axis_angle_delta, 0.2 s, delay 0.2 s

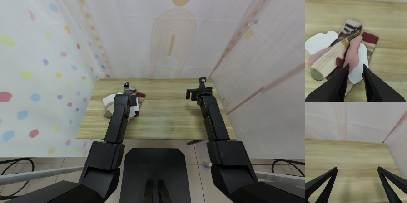R 607 -258 112, 83 -6 -56, 1 -99 12, 99. L 533 169 87, 47 3 -88, 5 -100 -1, 34. Base. Camera 220 23 629, 50 0 -87, 1 -100 0

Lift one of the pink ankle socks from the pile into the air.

left position: 1.3 -0.7 -2.9; rotation: -0.52 0.81 0.26 2.6; gripper: 2.6
